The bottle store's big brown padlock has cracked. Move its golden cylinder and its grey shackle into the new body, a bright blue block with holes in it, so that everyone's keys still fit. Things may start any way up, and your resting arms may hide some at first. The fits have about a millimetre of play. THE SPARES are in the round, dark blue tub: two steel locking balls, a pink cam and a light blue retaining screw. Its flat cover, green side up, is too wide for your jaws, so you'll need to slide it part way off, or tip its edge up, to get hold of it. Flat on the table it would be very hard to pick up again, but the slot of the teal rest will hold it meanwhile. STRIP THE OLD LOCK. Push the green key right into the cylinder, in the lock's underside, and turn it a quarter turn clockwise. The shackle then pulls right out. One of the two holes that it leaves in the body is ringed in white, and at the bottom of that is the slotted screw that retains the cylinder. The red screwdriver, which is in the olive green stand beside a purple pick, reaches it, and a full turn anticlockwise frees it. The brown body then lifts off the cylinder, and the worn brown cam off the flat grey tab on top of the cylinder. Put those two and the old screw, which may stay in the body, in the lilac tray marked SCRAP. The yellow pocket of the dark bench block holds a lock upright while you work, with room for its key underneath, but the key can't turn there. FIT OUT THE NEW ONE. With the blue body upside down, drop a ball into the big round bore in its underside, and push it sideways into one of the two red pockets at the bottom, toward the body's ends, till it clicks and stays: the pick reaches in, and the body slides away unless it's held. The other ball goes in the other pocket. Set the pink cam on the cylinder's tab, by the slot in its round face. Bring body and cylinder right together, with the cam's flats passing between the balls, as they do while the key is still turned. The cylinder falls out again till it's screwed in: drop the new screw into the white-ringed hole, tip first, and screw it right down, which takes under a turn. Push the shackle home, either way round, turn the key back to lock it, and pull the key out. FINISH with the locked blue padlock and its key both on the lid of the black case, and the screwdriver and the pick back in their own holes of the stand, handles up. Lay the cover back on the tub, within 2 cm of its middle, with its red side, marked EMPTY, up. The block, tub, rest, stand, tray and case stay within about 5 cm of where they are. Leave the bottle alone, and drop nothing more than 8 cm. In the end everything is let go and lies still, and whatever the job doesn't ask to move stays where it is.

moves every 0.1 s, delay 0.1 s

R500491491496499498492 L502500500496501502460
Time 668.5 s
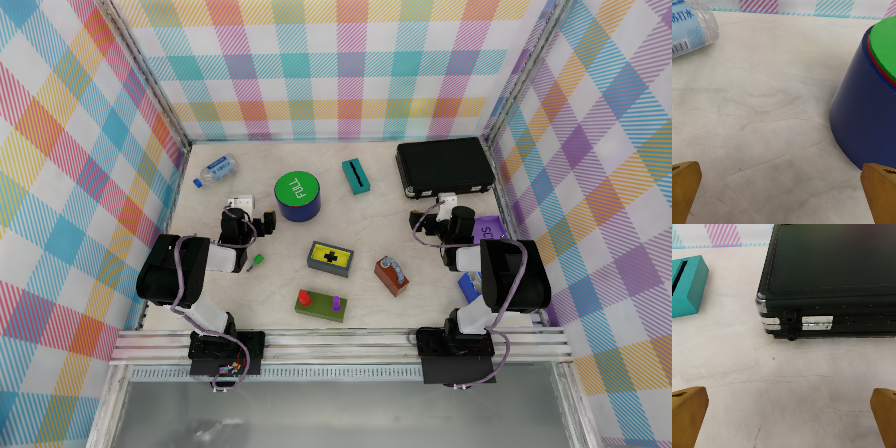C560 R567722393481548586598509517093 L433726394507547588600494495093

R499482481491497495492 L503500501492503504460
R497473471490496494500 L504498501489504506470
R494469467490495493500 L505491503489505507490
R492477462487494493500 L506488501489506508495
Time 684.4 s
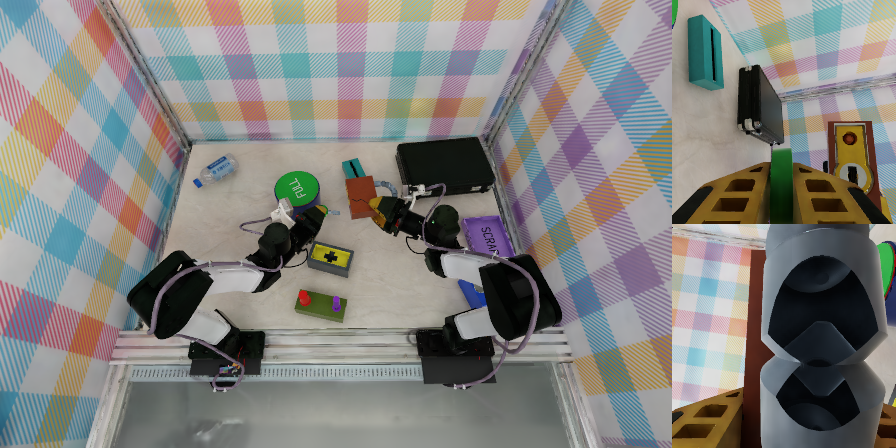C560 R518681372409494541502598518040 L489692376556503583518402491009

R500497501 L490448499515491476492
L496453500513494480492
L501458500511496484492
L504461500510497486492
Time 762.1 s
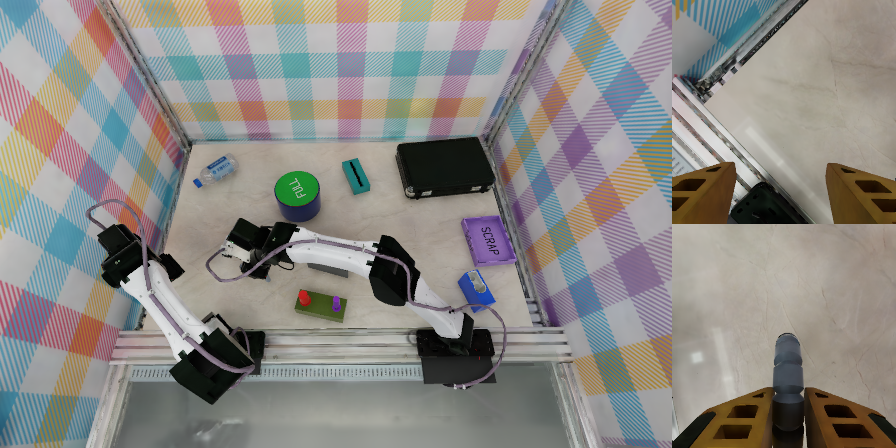C560 R435715339454588512523499597015 L388701326474593524569501572052

R500512501 L501494507504502499500
R500508501 L501496505503501499500
R500502501 L500498503
L500499502
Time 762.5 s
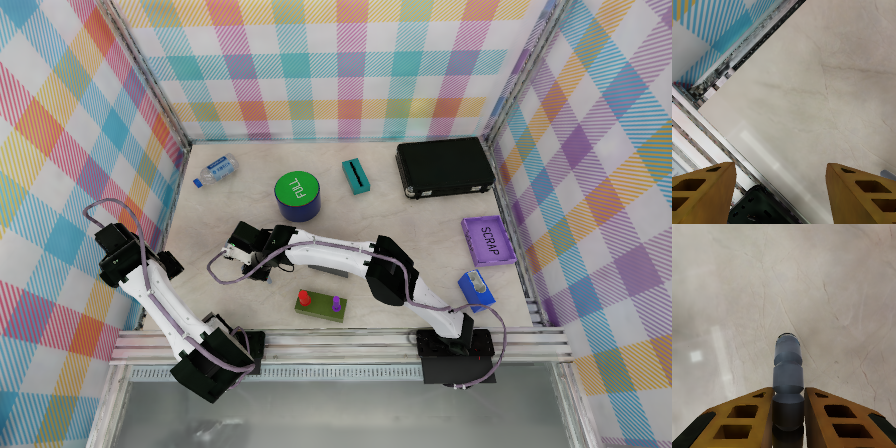C560 R435719339455589512524499597015 L388699328475593528570497571052

hold
hold
hold
hold
R501503500
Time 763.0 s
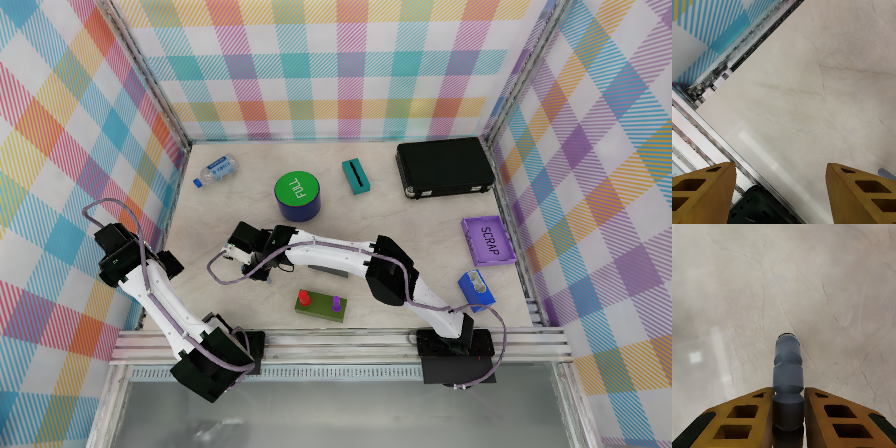C560 R435719340455588512524499597015 L388699328476593528570497571052

R500505500
R500507500
R499504500
R499505500
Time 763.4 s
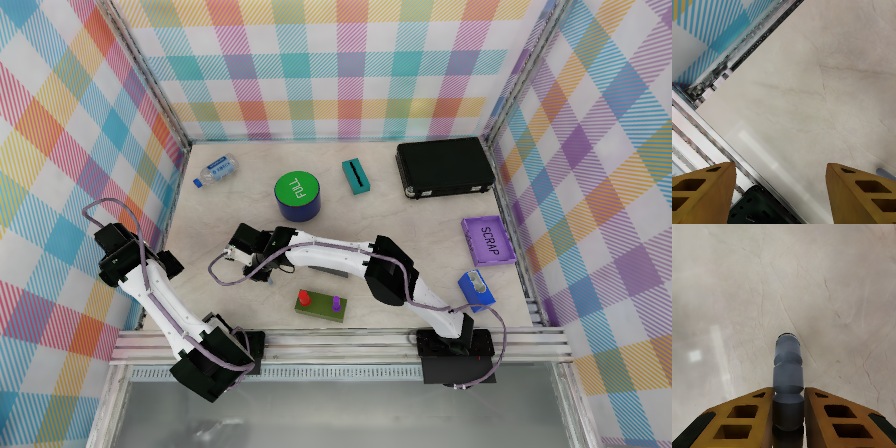C560 R435721339456589512524499597015 L388699328476593528570497571052

R498505500
R498506501
R500505500
R501505499
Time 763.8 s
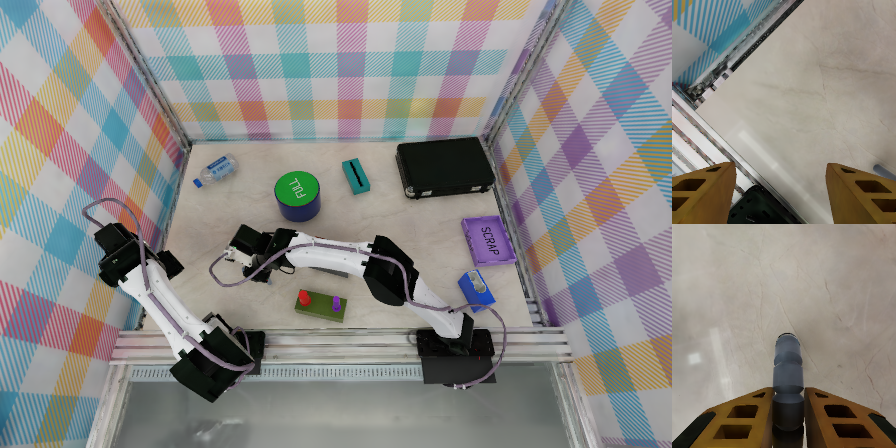C560 R434722340454588513524498597015 L388699328476593528570497571052

R503504499
R504504499
R504504499
R504505499
R504504499
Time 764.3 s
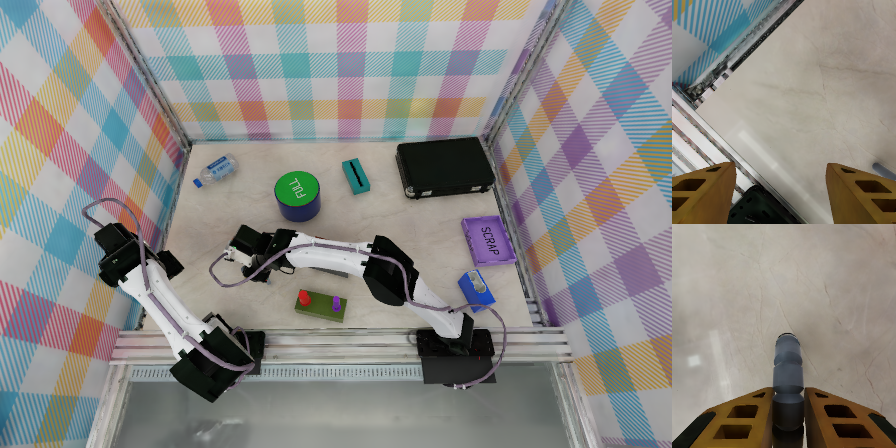C560 R434722340453587513524498597015 L388699328476593528570497571052

R504504498
R504504499
R504504498
R504504499
R504504498
R504504498
R504504498499500499525 L500500500500500500516
R504504499499500499525 L500500500500500500516
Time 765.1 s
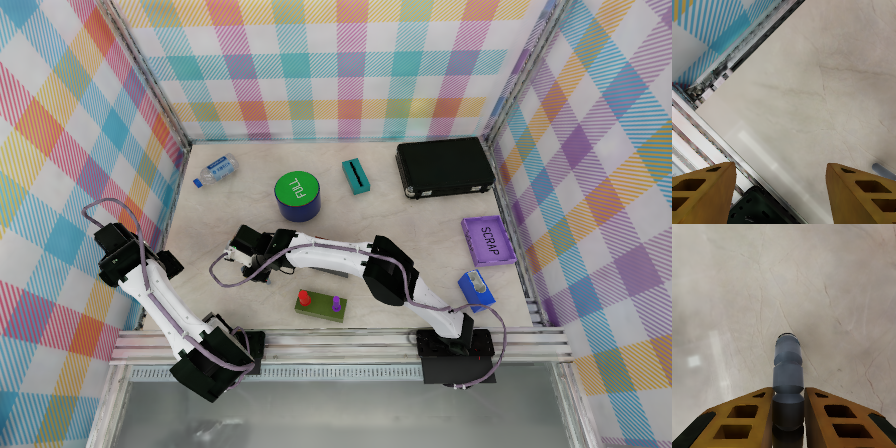C560 R434723340453587513524498597019 L388699328476593528570497571059

R503502499499500499520 L500500500500500500509
R494489502501500503500
R491486504502500505500
R491486504502500505500
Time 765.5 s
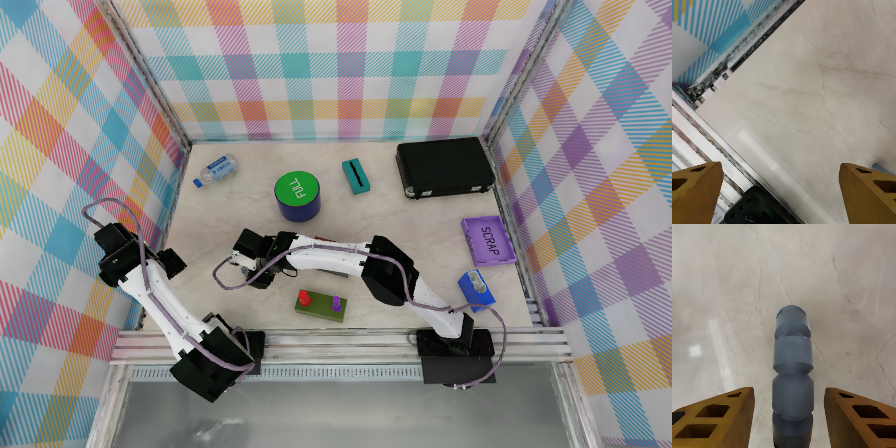C560 R437727339458590511524499597039 L388699328476593528570497571067

R498475502502500505500 L510500503499506500500
R505464500502500504500 L519501506498511500500
R515454498501501504500 L528501507497516499500
R523444497500503503500 L531501503496517499500
R526446497500504503500 L529502498495514499500
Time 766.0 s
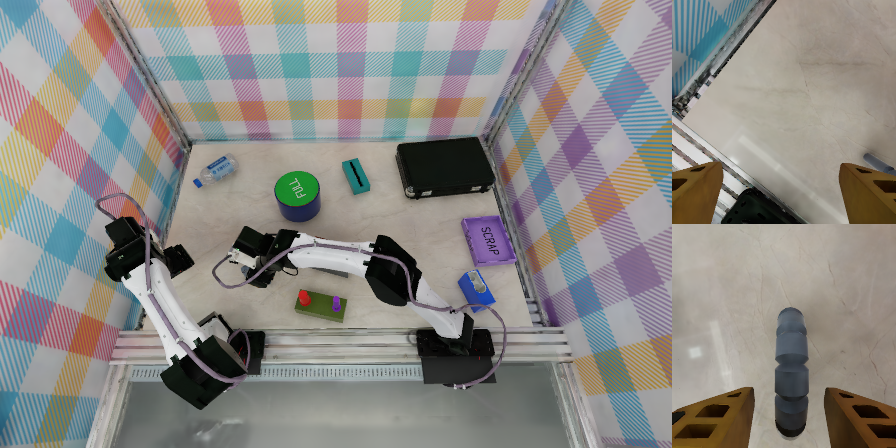C560 R439718338455589512524499597039 L395699333480593532581497559067

R533455497498506500500 L528503495494514499500
R540468497496507497500 L527503493493513500500
R545473497495508496500 L527503492493514500500
R536482500496507496500 L518502491494509500500
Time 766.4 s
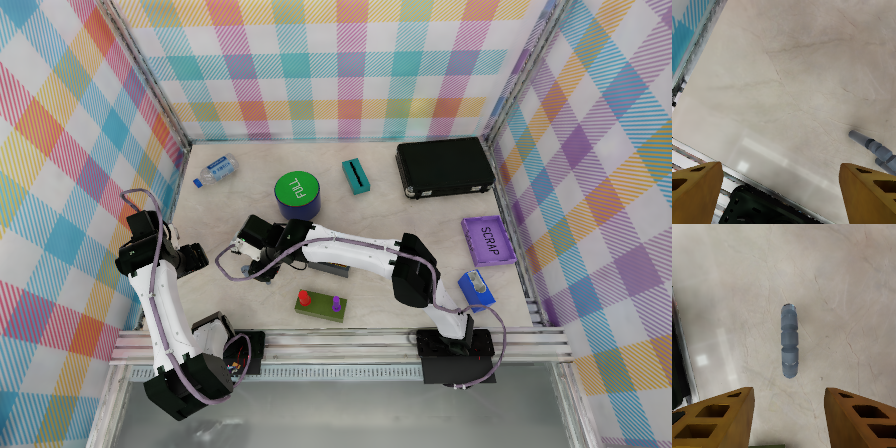C560 R446705336454588512528501596039 L404700335487594532590498544067

R537479503497508497500 L516501490494509501500
R539478504497509498500 L518501490494511501500
R547476504496511497500 L523502491493514501500
R551473506496512498500 L523502490493515501500
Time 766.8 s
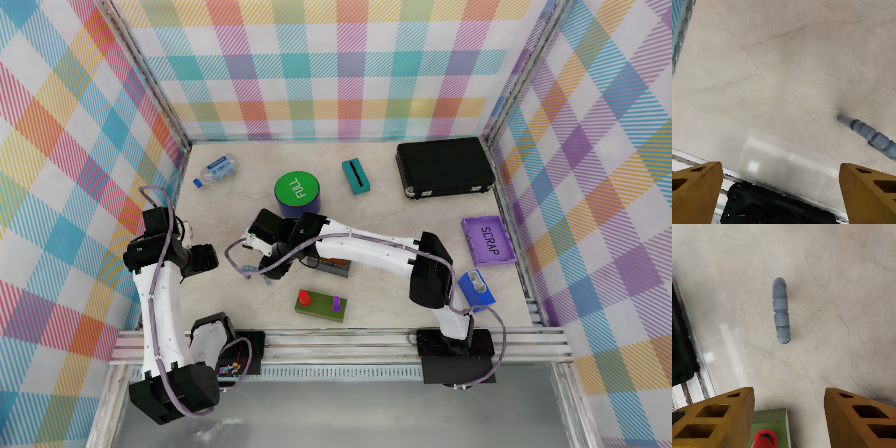C560 R455699337457589512535504594039 L411700336491595531595499531067

R552473507497513498500 L521501489492514501500
R553478506496513497500 L520501489492514501500
R540488504497509497500 L513502489493509501500
R541492505497510496500 L513503489493510502500
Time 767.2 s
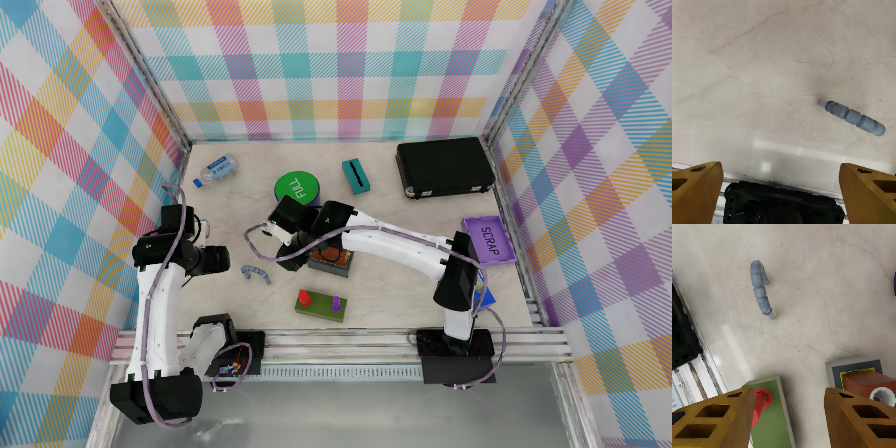C560 R467689339458589515545506589039 L419699336496595530599500515067

R545493506497511496500 L514504489492511502500
R553491507497512496500 L518503490492514502500
R542490506498510497500 L511503490492509502500
R542491506498510498500 L510503489492510503500
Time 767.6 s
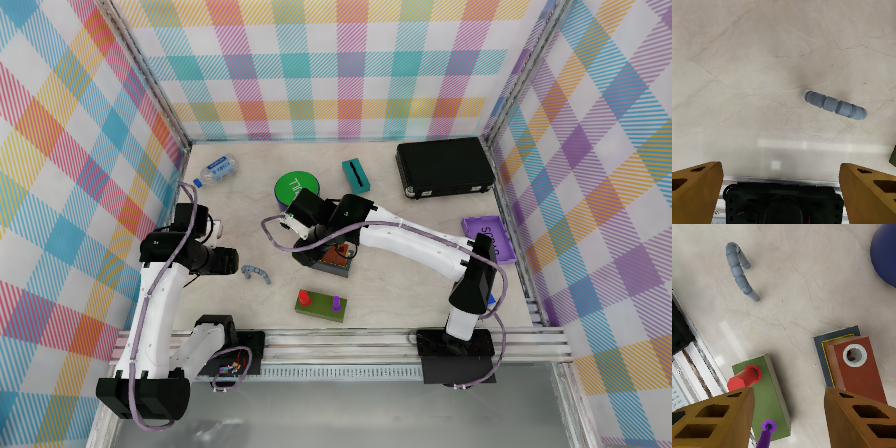C560 R478686342461591517554508584039 L425699335500596528600500501067

R544496506498511497500 L512503489492511503500
R553499508497513496500 L517503489492515503500
R541498505498510497500 L510503489493510503500
R541498506498511498500 L510503489493510504500
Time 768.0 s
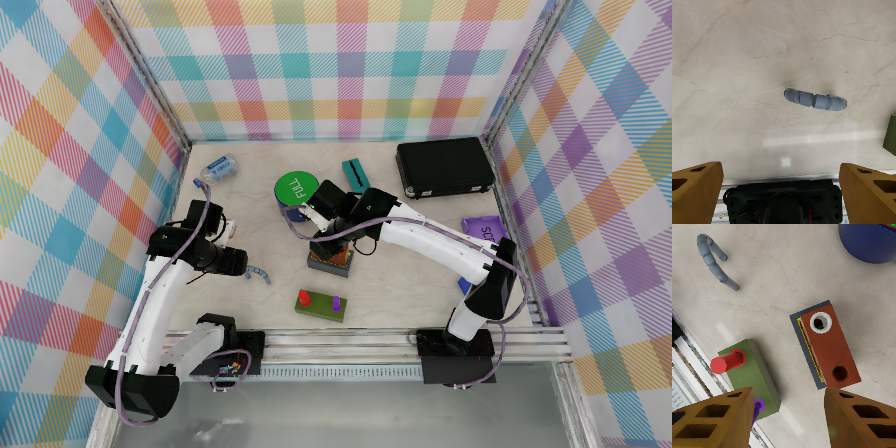C560 R490684345464591519562508578039 L431699335503597525599501487067

R543501506498511497500 L512503489493511504500
R552504509498514496500 L517502489492515504500
R541502506498510497500 L509502490493510504500
R540504506499510497500 L509503490493510504500
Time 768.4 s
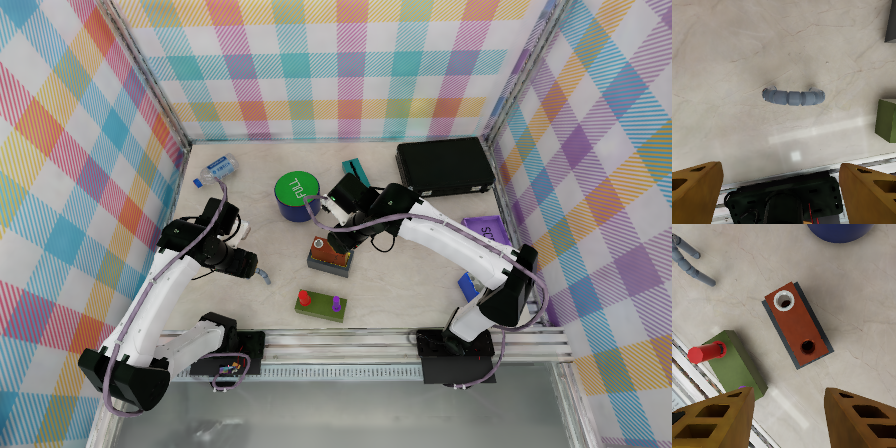C560 R501684348467592522571509570039 L437699335505598521596501473067

R542507507499511497500 L511503489493511504500
R550510509498514497500 L517503489493515505500
R539506506499511498500 L510503489493511505500
R538507506499510498500 L510504489493510505500
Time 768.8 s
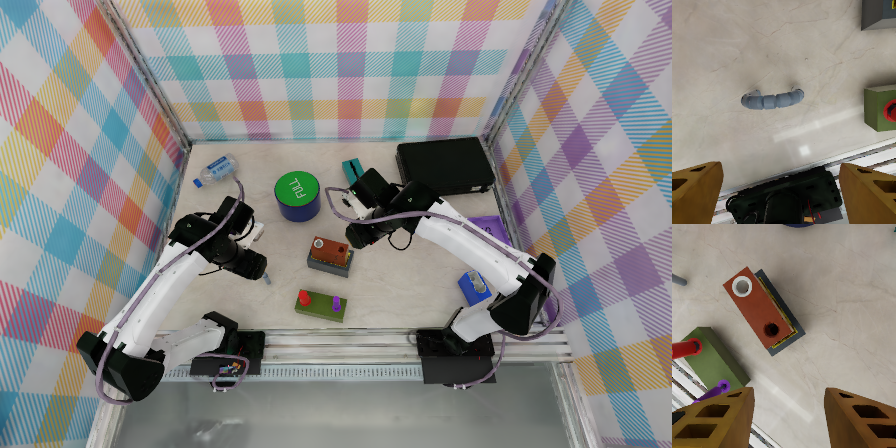C560 R512685352471592525579508561039 L444699334506598518592501460067

R540510506499510497500 L512505489493511505500
R548514509499513496500 L519505488493515505500
R536510505500509497500 L511505489494511505500
R535510505500508498500 L513505489494511504500
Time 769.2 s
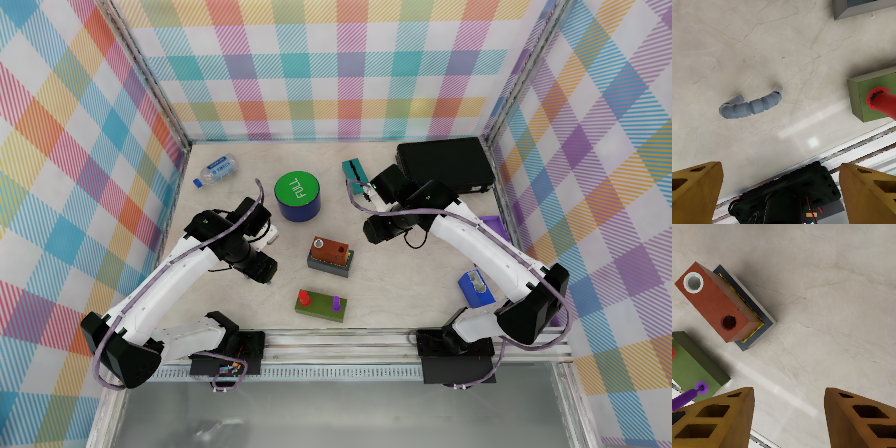C560 R524687356476593527586508550039 L450700333506599513585502448067

R537512506500509497500 L516506489494512504500
R545516509501511497500 L523507489494515504500
R532511506501507498500 L516506491495511504500
R531511507503506498500 L518507490495511503500
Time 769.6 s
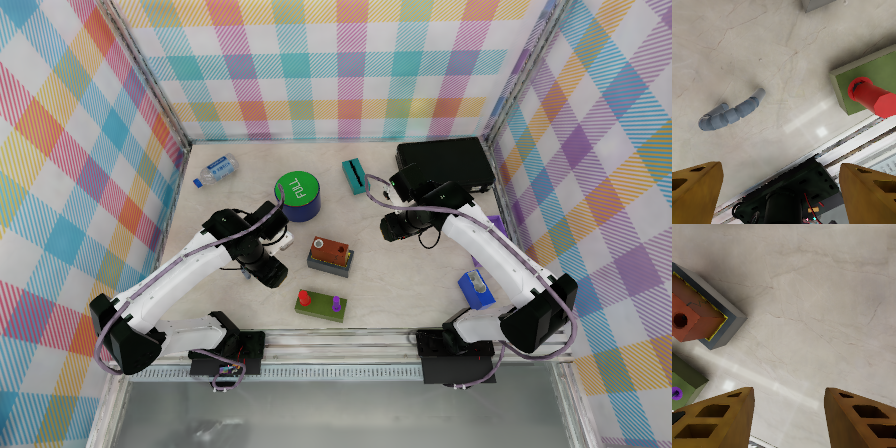C560 R535691358482594528592506539039 L457702330505600508578502437067

R533511510503507498500 L522508489495512503500
R541516511503510498500 L529511487494515503500
R530511509503506498500 L520509489495511503500
R529511508504505498500 L522511487495511502500
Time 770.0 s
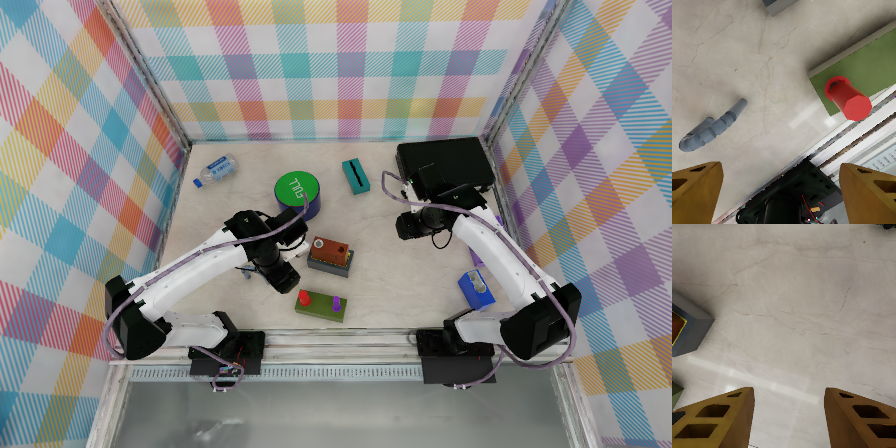C560 R546695361487595529596504529039 L465704328503600506569502427067

R529511508504505498500 L523512485494511502500
R533513508504507498500 L526515483494512502500
R528511507504505498500 L523514485494511502500
R518507505504502498500 L514509488495507501500
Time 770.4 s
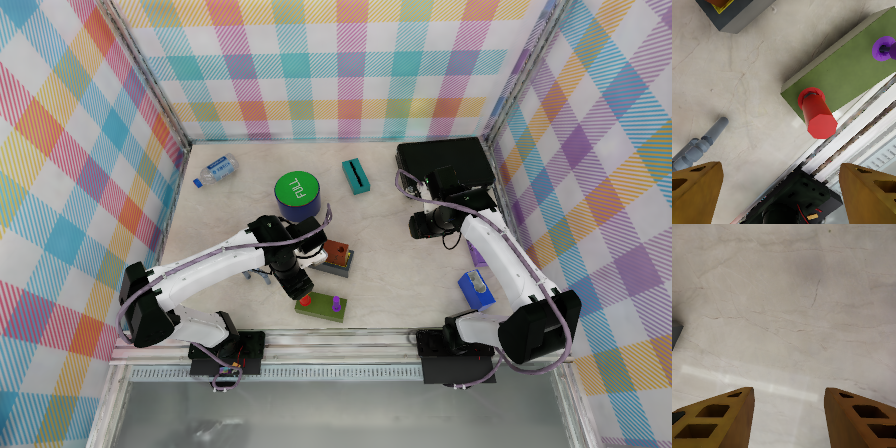C560 R555699363491595530598502521039 L473708325503600503559501420067

R515506504504501498500 L507510491496504501500
R515506503504501498500 L503512492496503501500
R516507503503502498500 L501514491496503502500
R515506502503502498500 L499517489495503504500
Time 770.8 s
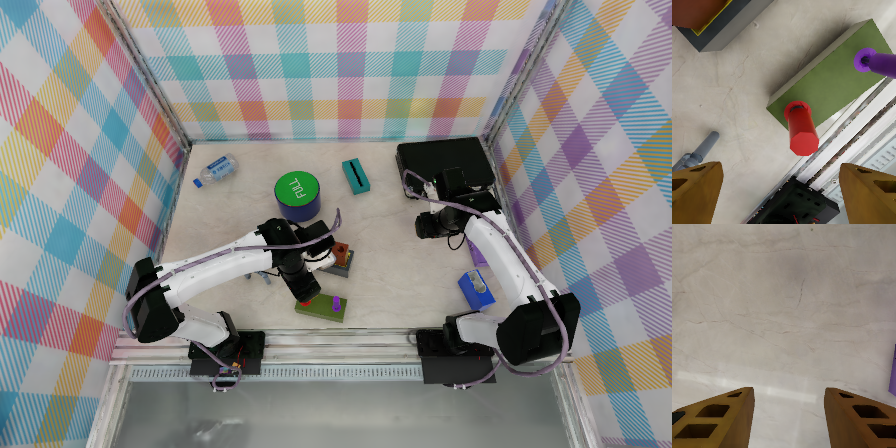C560 R559701364493595531598501518039 L477709325506600503557499418067

R513505502503502498500 L496519488494503505500
R513505502503501498500 L494520488494503505500
R513505502503501498500 L493520488494503505500
R513505502503501498500 L493519487495503505500
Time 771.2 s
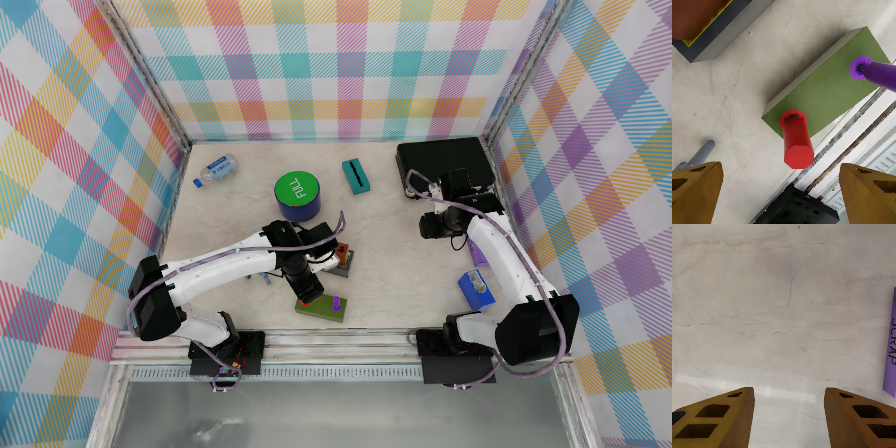C560 R562702364494595532599501516039 L478711325506600503557499418067

R510504501503501499500 L493516487495503505500
R507503500 L492514488495503505500
R505502500 L491512489495502505500
R504502500 L490512489494502506500
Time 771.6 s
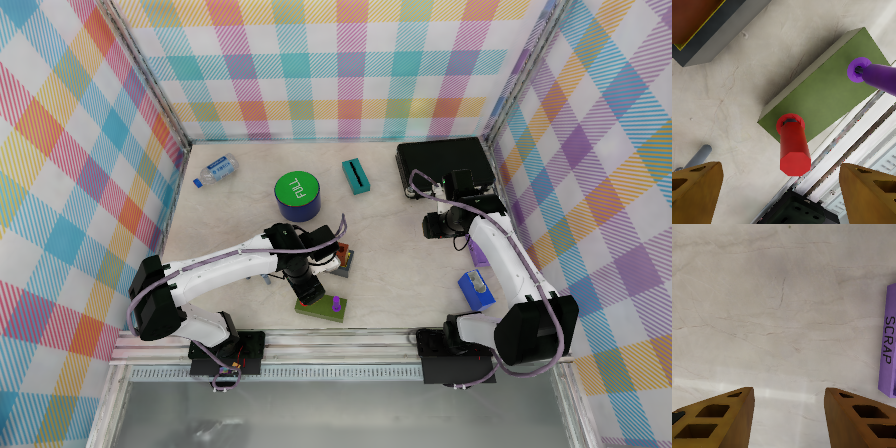C560 R564702365495594532599500514039 L479712325507600503556499417067

R504502500 L489512489494502506500
R504502500 L489512489494502506500
R503501500 L490510490495502505500
L493506492497501504500
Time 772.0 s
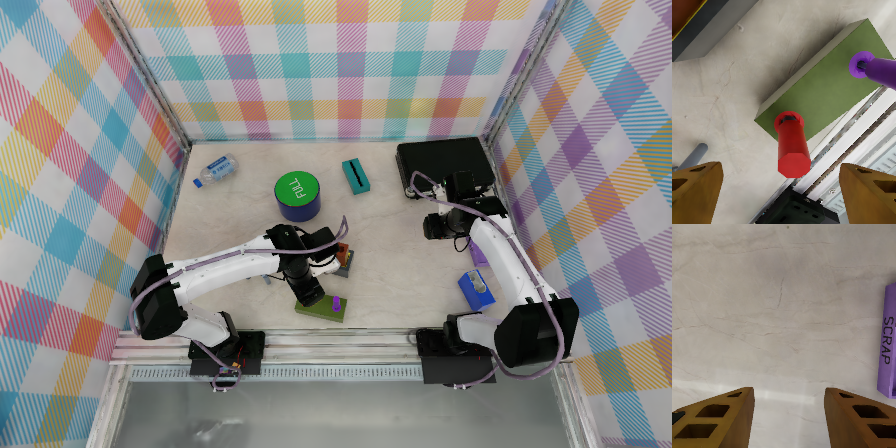C560 R564703364495594534599500515039 L478715323504600500556498417067

L495502495498501503500
L495501496498501502500
L495501498
L496500499
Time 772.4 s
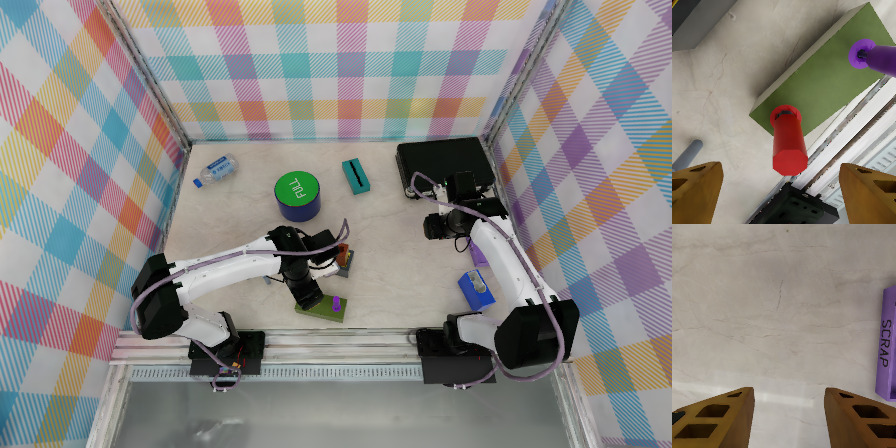C560 R564703365495594535599500515039 L477715322502600498554497416067

L498500500
hold
hold
hold
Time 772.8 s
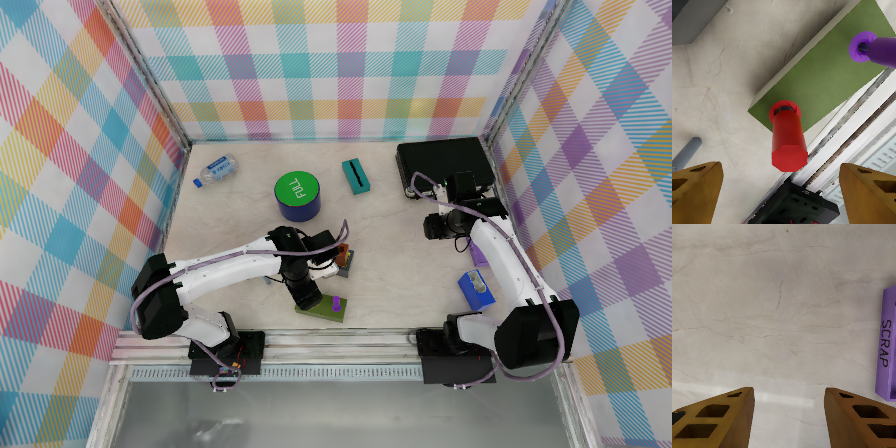C560 R564703365495594535599500515039 L477715321502600498554497416067

L500507498502500500500
L500513495504500500500
L500516495505500499500
L506509500506500496500
L509504507507498494500
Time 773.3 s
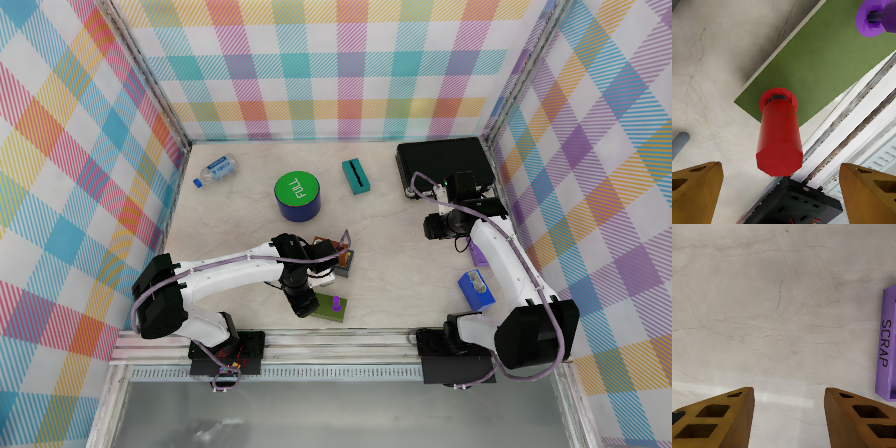C560 R564703365495594535599499515039 L474721317497600495552498415067

L511502510507497494500
L509504509507498494500
L508504509507498495500
L508505509506498495500
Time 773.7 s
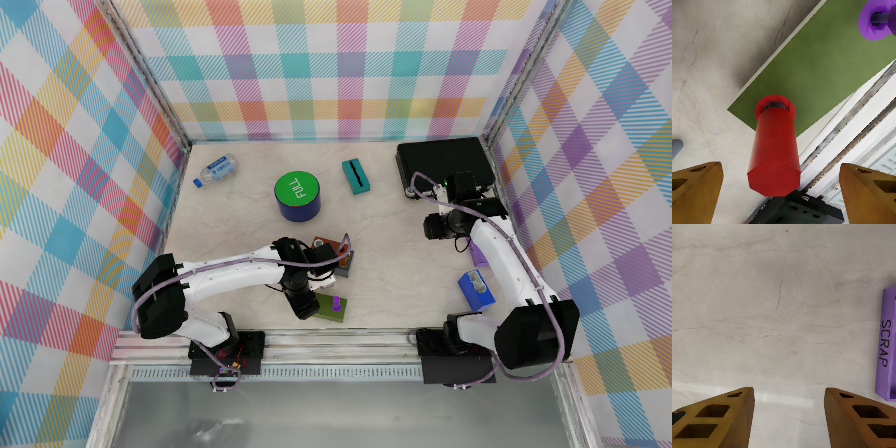C560 R565703365495594535599499515039 L474724317498600496552497415067

L509504509506498495500
L508503509506498495500
L507501509506498496500
L507499509506498496500
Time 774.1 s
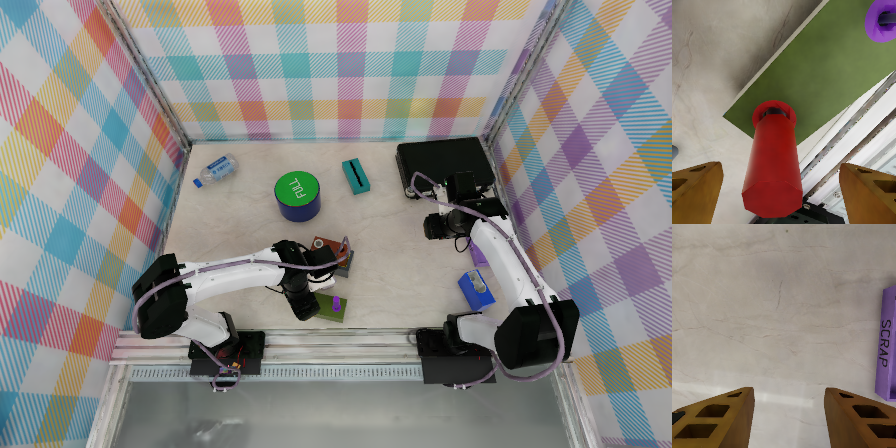C560 R565703365495594535599499515039 L475726317499600496552497415067

L508498509506498496500
L507498509506498497500
L506498508505498497500
L506498508505498497500
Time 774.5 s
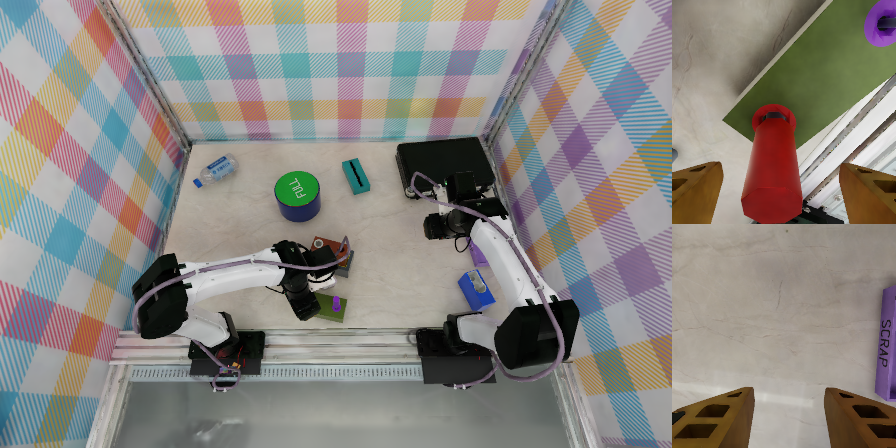C560 R565703365495594535599499515039 L475726318500600497552498415067

L505498507505498497500
L504498505504499498500
L502497503
L501497501
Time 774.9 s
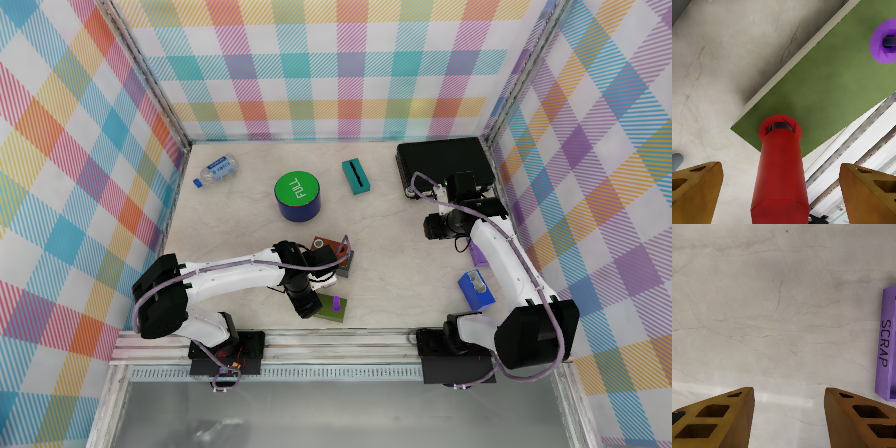C560 R565703365495594535599499515039 L476726320501600501554500416067

L501497500
L501498500
hold
hold
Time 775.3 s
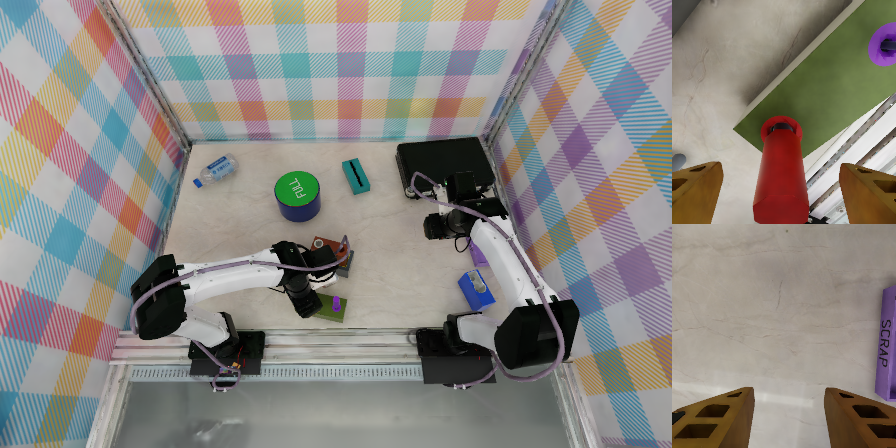C560 R565703365495594535599499515039 L476725320502600502554500416067

hold
L500500500499500500460
L500499500499500500460
L500500500500500500460
L500499500500500500472
